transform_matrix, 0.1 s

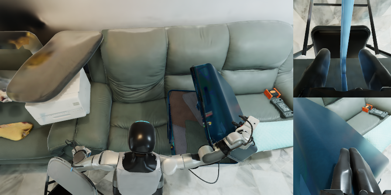R 204 -534 1022, 74 -42 -53, -54 -84 -8, 0. L 39 420 654, -30 16 -94, -50 -87 1, 42. Camera -173 -50 1846, 54 3 -84, 3 -100 -1
right matrix: 0.410 -0.536 0.738 0.204 -0.342 -0.841 -0.420 -0.534 0.846 -0.080 -0.528 1.022; gripper: 0.000
left matrix: 0.813 -0.498 -0.301 0.039 -0.470 -0.867 0.164 0.420 -0.343 0.009 -0.939 0.654; gripper: 0.042

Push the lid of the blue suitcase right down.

right matrix: 0.409 -0.536 0.738 0.204 -0.342 -0.840 -0.421 -0.534 0.846 -0.080 -0.528 1.022
left matrix: 0.812 -0.496 -0.308 0.039 -0.468 -0.868 0.165 0.421 -0.349 0.010 -0.937 0.654; gripper: 0.043
